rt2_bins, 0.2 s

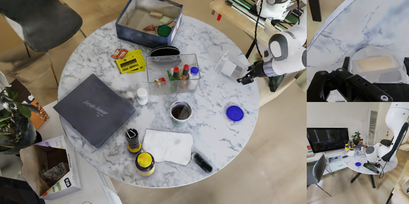R 391 157 35, 9 -51 -85, 99 17 1, 88. Camera 1200 360 1094, -30 -33 -89, -74 67 0

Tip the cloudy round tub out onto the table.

0 128 128 127 128 128 129 0
